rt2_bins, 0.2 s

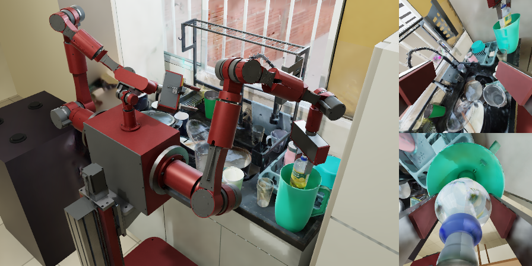R 367 -497 303, 2 3 -100, -52 -85 -4, 60. L 329 -17 422, 65 -68 -34, -72 -41 -56, 85. Camera -634 -850 1125, 63 53 -56, 64 -76 0

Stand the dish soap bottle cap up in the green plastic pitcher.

0 130 127 85 129 126 127 129 128 128 128 128 128 128 21
